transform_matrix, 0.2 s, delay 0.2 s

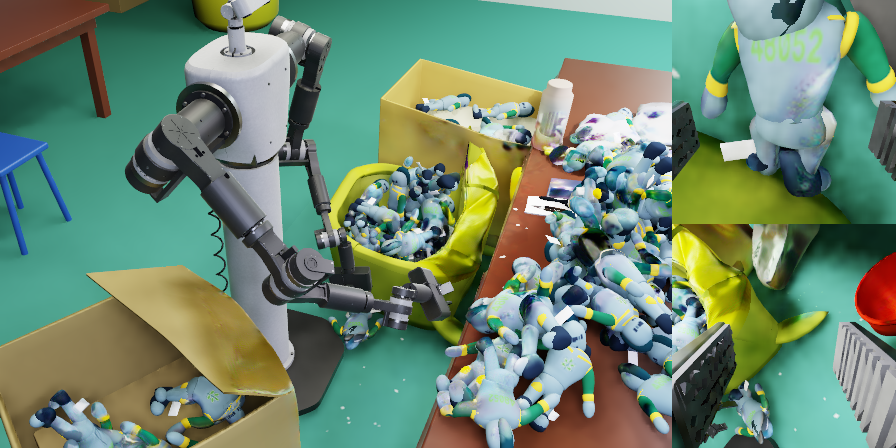R 599 -19 490, 24 77 -59, 60 -59 -53, 46. L 250 244 148, 16 -1 -99, -98 -16 -16, 80. Camera 824 -1538 1767, -28 78 -56, 94 34 0
right matrix: 0.761 0.603 0.239 0.599 0.228 -0.594 0.771 -0.019 0.608 -0.532 -0.590 0.490; gripper: 0.046
left matrix: 0.153 -0.975 0.160 0.250 -0.988 -0.157 -0.011 0.244 0.036 -0.157 -0.987 0.148; gripper: 0.080

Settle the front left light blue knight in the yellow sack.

right matrix: 0.761 0.603 0.238 0.599 0.229 -0.594 0.771 -0.019 0.606 -0.533 -0.590 0.490; gripper: 0.044
left matrix: 0.145 -0.973 0.177 0.250 -0.989 -0.150 -0.015 0.251 0.041 -0.173 -0.984 0.131
